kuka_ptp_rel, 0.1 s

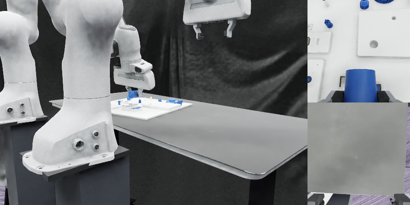R joints -9 -32 -12 -154 -8 123 29, 335 -386 300, 0 0 -100, 0 -100 0, 78. L joints -39 14 13 -148 48 167 -38, 397 41 79, 24 13 -96, 20 -98 -9, 33. Camera -312 -802 235, 69 70 -18, 72 -70 0

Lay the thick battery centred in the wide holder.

L: PTP_REL {A1 -0.70, A2 1.01, A3 1.21, A4 0.24, A5 1.49, A6 1.29, A7 -1.18}
L: GRIP(0.0)
